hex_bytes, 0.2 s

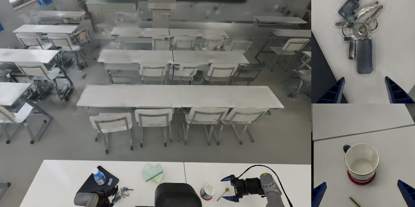R 489 1188 339, -70 71 13, 18 0 98, 100. L -294 1302 293, 29 94 20, 57 0 -82, 55. Camera 1361, 1 72 69, 100 -2 0

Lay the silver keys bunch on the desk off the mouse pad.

8008008008008008000607EF8058058017F27F8788
